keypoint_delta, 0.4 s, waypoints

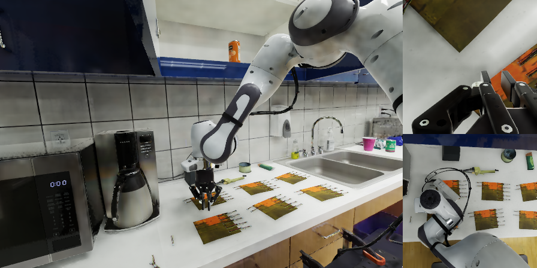R 1 379 614, 1 100 -1, 94 -2 -34, 20. Camera 424, -1 13 99, 100 5 0

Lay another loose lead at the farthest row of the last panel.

R397497366501499479495501521
